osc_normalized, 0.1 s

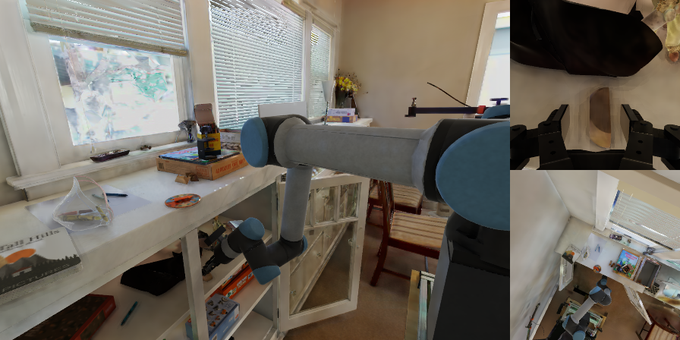R 738 0 -331, 69 12 -71, 17 -99 0, 47. Camera 134 534 270, 54 -79 -28, -83 -56 -4

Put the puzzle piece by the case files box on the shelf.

[0.000, 0.000, 0.000, 0.000, 0.000, 0.000, -1.00]
